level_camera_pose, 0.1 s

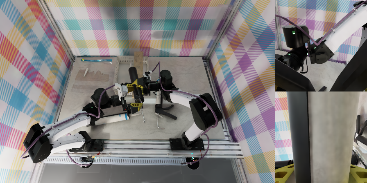R -20 742 471, -100 7 -1, 7 100 -7, 49. L -2 663 369, 97 -3 22, 22 -10 -97, 100. Camera 980, -1 86 51, 100 1 0
R495685368400507499507600493049 L499666342597497522522490403100

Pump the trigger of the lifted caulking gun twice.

R495685368400506499506600496006 L500667341598496521519477405099
